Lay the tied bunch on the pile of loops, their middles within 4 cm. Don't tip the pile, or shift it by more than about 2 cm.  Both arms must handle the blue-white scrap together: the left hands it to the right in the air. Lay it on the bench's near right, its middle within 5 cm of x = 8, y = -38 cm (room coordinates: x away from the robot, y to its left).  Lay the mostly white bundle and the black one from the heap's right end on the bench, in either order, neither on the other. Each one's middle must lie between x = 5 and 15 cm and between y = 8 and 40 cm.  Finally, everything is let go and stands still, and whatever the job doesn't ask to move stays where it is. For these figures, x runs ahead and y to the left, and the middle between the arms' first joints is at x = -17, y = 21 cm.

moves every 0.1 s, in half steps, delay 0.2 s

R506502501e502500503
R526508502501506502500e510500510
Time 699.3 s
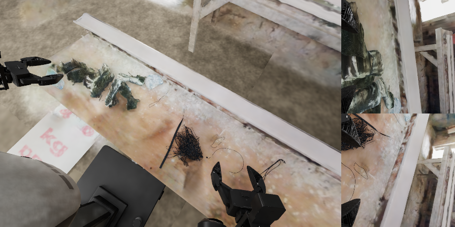C569 R552642266512558581599500486093e471637197 L379642364555557560572504430092e330634255

R551518504499514503500e521498520
R576528504499522506500e530496530
R589536506497526507500e539494539
R602542507497528509500e546490546
R609548507497530509500e554486553
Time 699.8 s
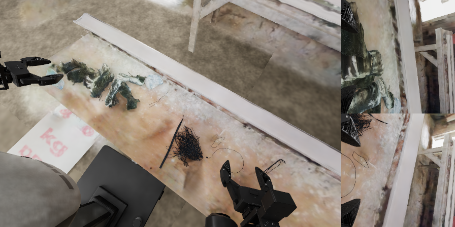C569 R566648266521559578596503472093e476636202 L379642364555557560572504430092e330634255

R613554505495534511500e556480556
R609558503492534513500e558474560
R602558503489532512500e561466560
R593558501487530514500e562462559
R579556499486528515500e560456556
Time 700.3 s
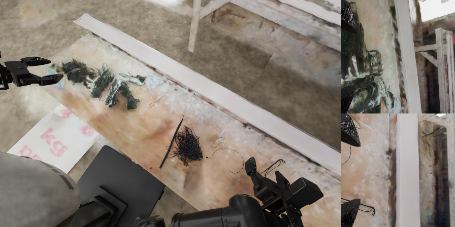C569 R591662266536566566584508447093e488631214 L379642364555557560572504430092e330634255

R568550497483528514500e556452554
R554544497482524512500e553450549
R541536496482520512500e548448542
R530532494484516511500e543448538
R521522495485514510500e537452533
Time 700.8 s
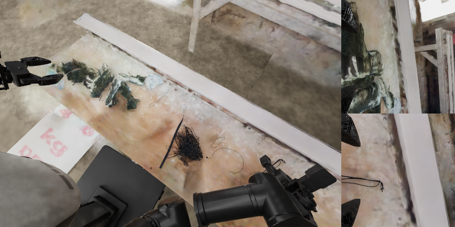C569 R610677263541581542566506425093e503619228 L379642364555557560572504430092e330634255

R514516495487512509500e531456524
R511510495487508506500e527462518
R505506497489504505500e519472514
R502502499495502503500e510482508
Re504492502
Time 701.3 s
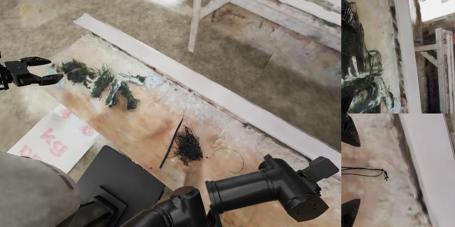C569 R613682261539588529559501419093e510610233 L379642364555557560572504430092e330634255

hold
hold
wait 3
R499504498500500500479
R499508498500500500479
R499512498500500500483
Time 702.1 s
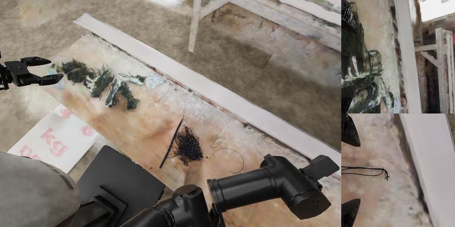C569 R614682261538588527558500419090e511608234 L379642364555557560572504430092e330634255

R496512498498500501493
R496512498498500501482
R497510499500500500483
R497510499500500500486
R497510499500500500495
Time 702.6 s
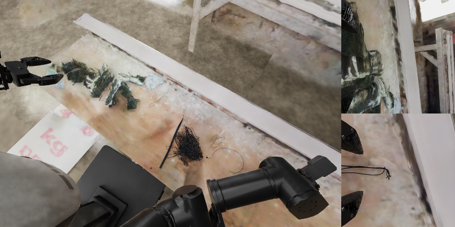C569 R614684260538589527558499418064e511608234 L379642364555557560572504430092e330634255

R498510501
R496512501
R496512501
R498512501
R497512502
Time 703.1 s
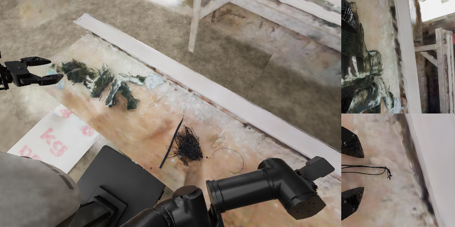C569 R614686260539588527558499418055e511609234 L379642364555557560572504430092e330634255

R498508501
R500508500
R500510500
R500508500
R498508501
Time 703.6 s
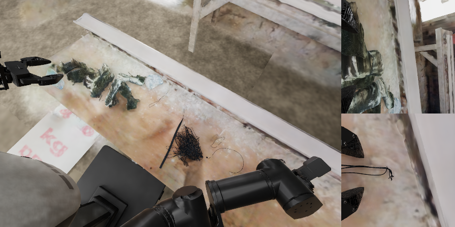C569 R613689260538588527558499418055e511609234 L379642364555557560572504430092e330634255

R500500500
R500500500
hold
hold
R500496500499500498474
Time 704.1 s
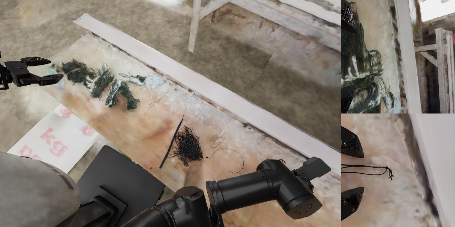C569 R614689260538588527558500418055e512608233 L379642364555557560572504430092e330634255

R500494500499500498474
R498496501500500500460
R498500501500500500464
R498500501500500500471
R498500501500500500471
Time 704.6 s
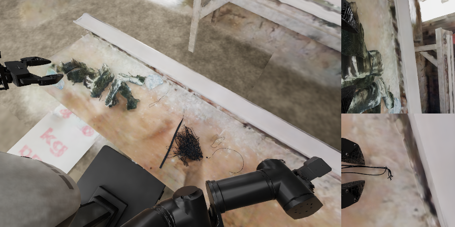C569 R614688260539588527558499418030e511609234 L379642364555557560572504430092e330634255

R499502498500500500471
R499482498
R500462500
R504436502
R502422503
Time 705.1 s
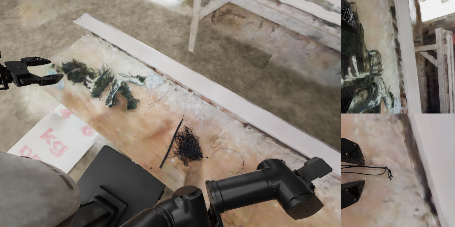C569 R613685260538588527557500418030e511609234 L379642364555557560572504430092e330634255

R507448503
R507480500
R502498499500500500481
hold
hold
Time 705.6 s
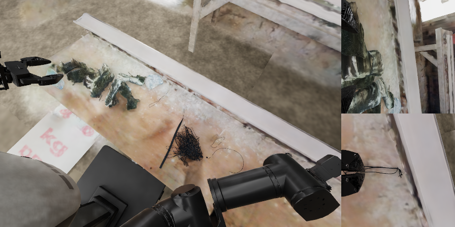C569 R614675260539588527558499418001e511609235 L379642364555557560572504430092e330634255

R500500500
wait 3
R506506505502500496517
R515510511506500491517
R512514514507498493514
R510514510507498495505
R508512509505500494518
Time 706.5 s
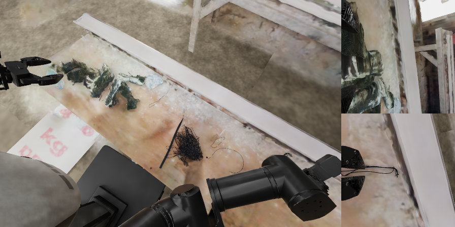C569 R616676262542586529558499419013e510609235 L379642364555557560572504430092e330634255

R507514507505500494517
R507512510504500495513
R509510506505500497505
R505510511505498497500
R505508507503500498500
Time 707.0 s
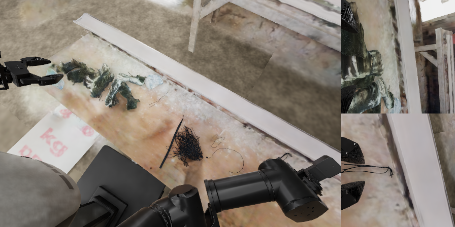C569 R619678264547582533558499419032e509611234 L379642364555557560572504430092e330634255

R502508503503500498500
R502508506503500498517
R503508505502500496517
R505508507502500496513
R503510505503500498505
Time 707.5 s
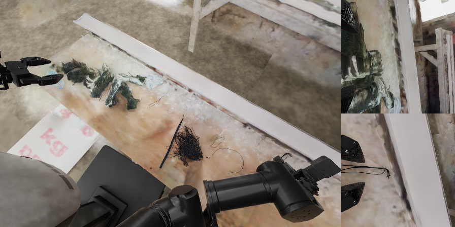C569 R620679265549580535559499419041e508612234 L379642364555557560572504430092e330634255

R503508505
R503508505503500498500
R506504505504500495500e498506489
R503508505
R506508501502498496500
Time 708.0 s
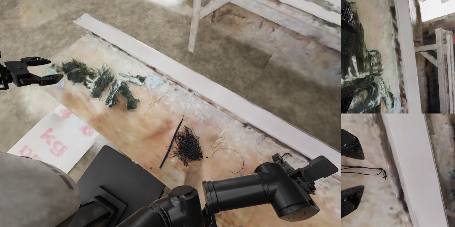C569 R622681267551577537559500419050e508612233 L379642364555557560572504430092e330634255

R507504503
R501506497
hold
hold
hold
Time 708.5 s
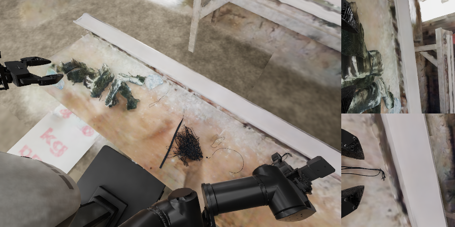C569 R623682268552576539560500420050e508613232 L379642364555557560572504430092e330634255

R502504499
R502508499
R499510498
R499510498
R499510498500500500505
R499512498500500500505
R499512498
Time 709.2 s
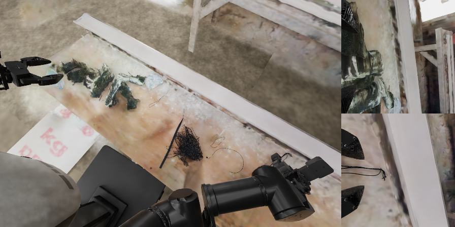C569 R623683267553576539560500420050e508613232 L379642364555557560572504430092e330634255

R499512498
R499510498
R500510500
R500510500
R498510501
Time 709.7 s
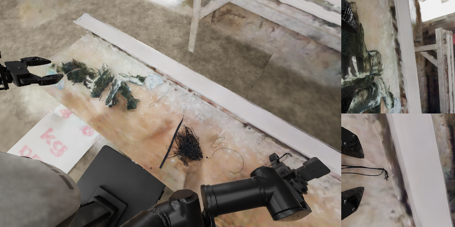C569 R623686267553575539560500420054e508613231 L379642364555557560572504430092e330634255

R500508500
R500508500
R500508500
R501510502
R500510500
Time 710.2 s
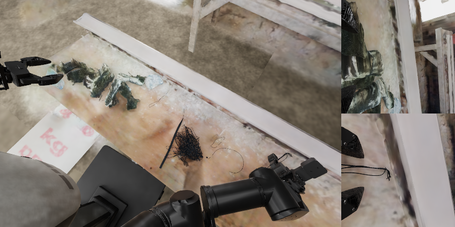C569 R623688267553575539560500420054e509613231 L379642364555557560572504430092e330634255

R500500500
R500500500
hold
hold
R500498500499500498474
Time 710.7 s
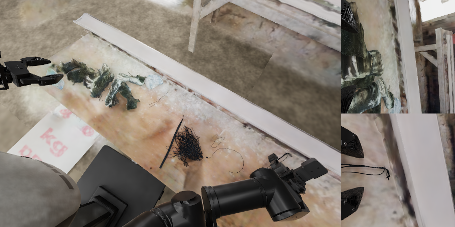C569 R623688267553575539559500420055e510612230 L379642364555557560572504430092e330634255

R500494500499500498474
R498496501500500500460
R498500501500500500464
R498500501500500500471
R498500501500500500471
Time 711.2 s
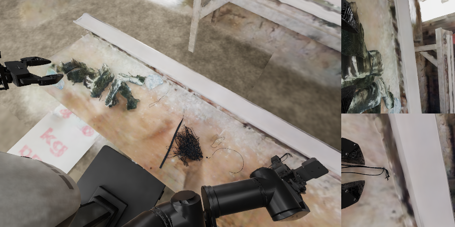C569 R624688267553575539559500420030e509612231 L379642364555557560572504430092e330634255

R500500500500500500471
R500482500
R500464500
R504436502
R503422501
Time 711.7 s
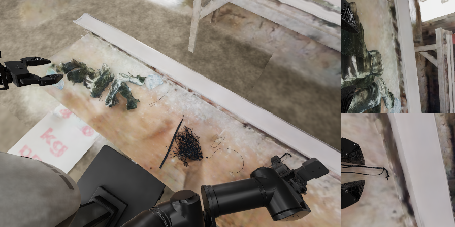C569 R623685267553576539559500420030e509612231 L379642364555557560572504430092e330634255

R507446503
R505478504
hold
hold
hold
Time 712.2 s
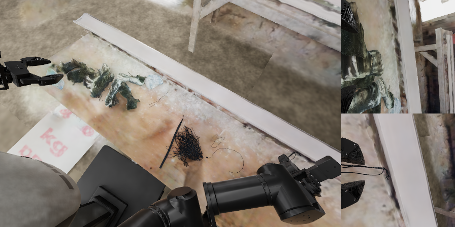C569 R623675267553575539559500420030e507613233 L379642364555557560572504430092e330634255

hold
R488500504500494500490
R476502504500490500490
R472504502500490500490
R471502503500490500490
R472502502499490498490
R473502504499490498490
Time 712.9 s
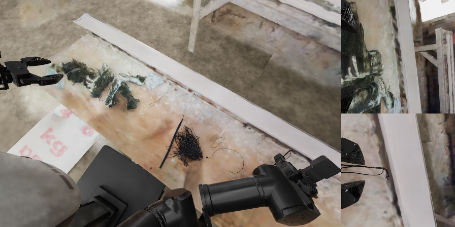C569 R618675269550575543565500424030e504617231 L379642364555557560572504430092e330634255

R472502505500490500490
R482500502500494500490
R481502501499494498490e491514480
R476502504499490498490e487518475
R472502502497488499490
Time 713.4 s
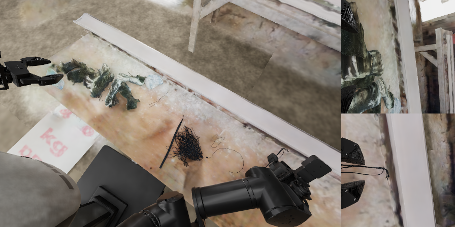C569 R612675270547575547570500429030e500621229 L379642364555557560572504430092e330634255

R472500502500490500490
R473500504500490500490
R472502505500490500490
R472500505499490498490
R481502504499492498490e493510476
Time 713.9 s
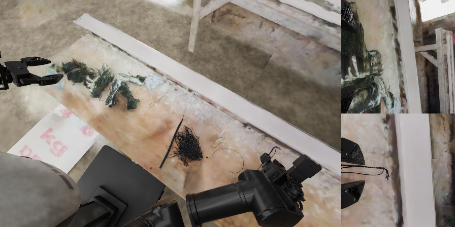C569 R605676271542575551577500436030e497625224 L379642364555557560572504430092e330634255

R481502504500492500490e495508472
R478500500499492498490
R473500504500490500490
R470502506500488500490
R472500505500488500490
